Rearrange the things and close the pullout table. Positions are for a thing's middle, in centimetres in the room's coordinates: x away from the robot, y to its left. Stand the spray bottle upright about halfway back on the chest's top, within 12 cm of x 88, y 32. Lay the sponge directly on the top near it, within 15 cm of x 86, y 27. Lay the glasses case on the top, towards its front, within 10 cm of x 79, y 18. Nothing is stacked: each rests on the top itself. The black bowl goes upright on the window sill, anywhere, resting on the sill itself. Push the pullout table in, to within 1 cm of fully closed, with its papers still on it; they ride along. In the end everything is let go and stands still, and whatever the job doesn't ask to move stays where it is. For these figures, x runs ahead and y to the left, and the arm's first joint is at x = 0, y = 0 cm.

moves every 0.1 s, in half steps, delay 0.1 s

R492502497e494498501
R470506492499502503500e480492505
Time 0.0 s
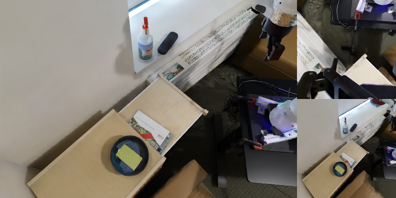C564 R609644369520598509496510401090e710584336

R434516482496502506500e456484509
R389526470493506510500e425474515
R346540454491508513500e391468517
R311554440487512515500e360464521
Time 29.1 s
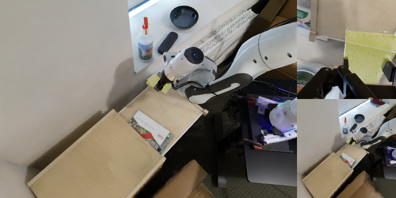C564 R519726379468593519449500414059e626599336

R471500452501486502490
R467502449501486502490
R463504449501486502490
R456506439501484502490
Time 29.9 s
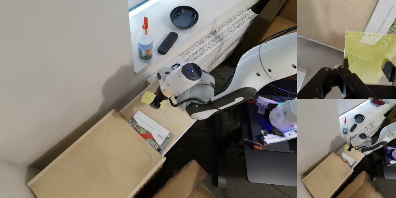C564 R512727356465593512465499406059e625600332

R457514454503488501490
R456516452502486499490
R454516449502486499490
R450516440502484499490
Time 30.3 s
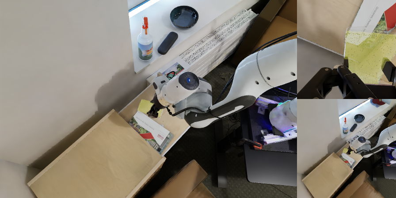C564 R507728345463593509474499403059e623602329

R457516456502488499490
R458518451502486499490
R456518448501486497490
R451518437501484497490
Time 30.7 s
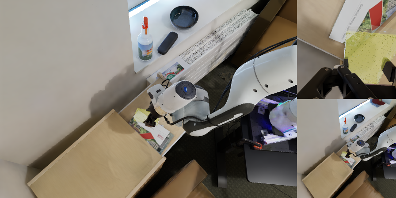C564 R503729334462592506483499402059e621605327

R458516453503488497490
R457518450503486497490
R457520445503486497490
R453522436502484495490
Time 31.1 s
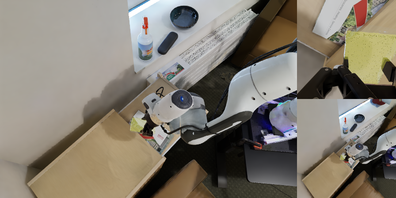C564 R498730323461592503491499400059e619608325

R458520451500488496490
R456520448501486497490
R455520446503486497490
R451522437503484497490
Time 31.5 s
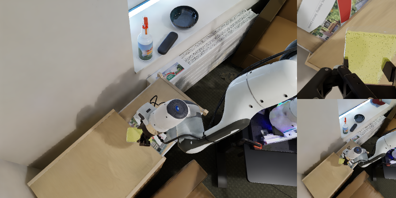C564 R494731313461592499500499400059e616611322

R458520451502488495490
R455522446501488497490
R454522444501486497490
R450524435503484497490
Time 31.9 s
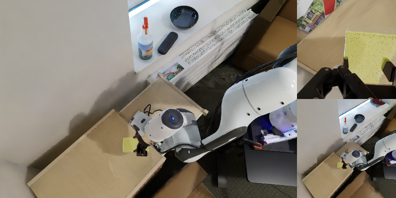C564 R490732302461592496508499400059e614616320

R457522450503488497490
R455522446503488497490
R452524440503486497490
R448524431501484497490
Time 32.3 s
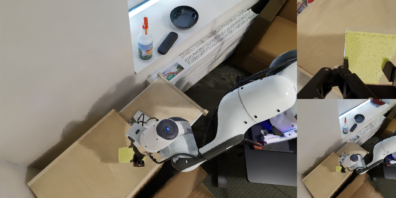C564 R486733291462592493517500401059e611621317

R454524449501488497490
R453528447501488497490
R452534443503486497490
R452534443503486497490
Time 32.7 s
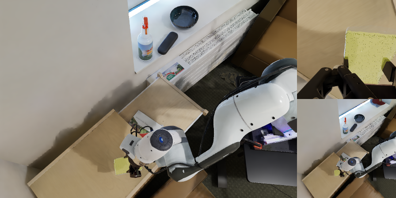C564 R482735280462592490525500403059e609628315

R457546454501490497490
R462560467501494497490
R470572488
R476580500
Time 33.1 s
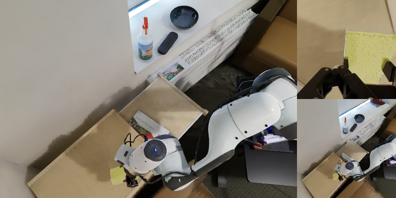C564 R478740272463592488530500404059e606637313

R481582507
R482580508
R482572508
R482566508
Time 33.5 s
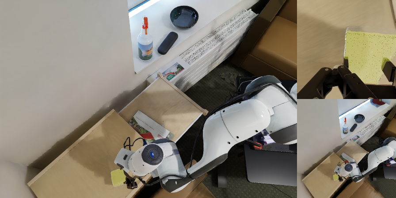C564 R478751272465593489530500405059e604645312

R483556510
R483548510
R483534510
R483522510
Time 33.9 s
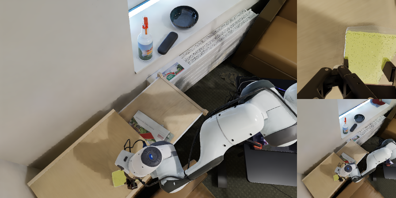C564 R478757272465593489530500405059e603651312

R483516510499502503523
R484512512499502503523
R488512512499502503523
R492510510500500500517
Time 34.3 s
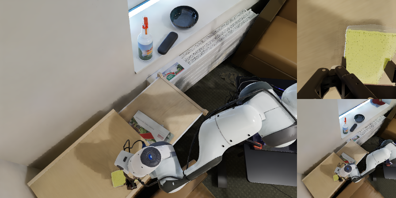C564 R477758272464593489530500404074e603653312

R507476510500500500515
R521442508500500500507
R537402527500500500506
R556372549
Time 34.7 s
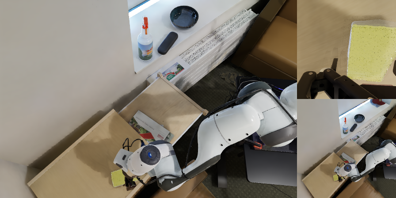C564 R474755273461592488529500404090e603650314

R569356578501500493500
R570388571502500490500
R579392580502498490500
R586396581499498489500
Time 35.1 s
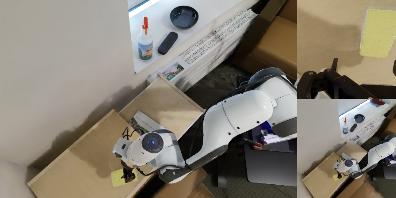C564 R475737283460591489529502404090e606634317

R590388588499498489500
R587390583498498490500
R587398574498498490500
R582432543498498490500
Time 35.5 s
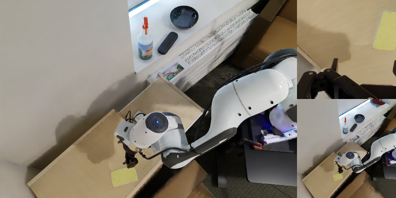C564 R478722296459591490529502404090e610621323

R576464517497498488500
R568488499497500488500
R560500492497500488500
R553500495498500490500
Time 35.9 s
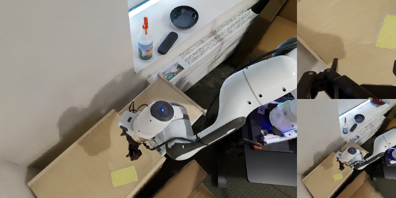C564 R481718299460591490530502405090e614614326

R547496498498500490500
R543494498498500492500
R536496501498500492500
R528502503
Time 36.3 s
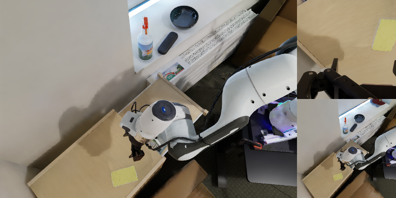C564 R485716298463592489529500404090e615612326

R517508503
R505510502
R498510501
R493506499
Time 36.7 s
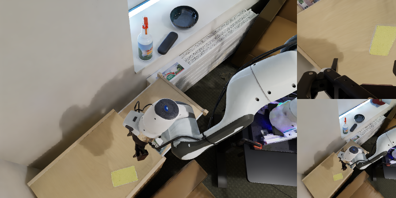C564 R489717299465593489530500404090e617610326

R490502498
R490502498
R490500498
R490500498
R490500498
R490500498
R490502498
R490502498
R493504499
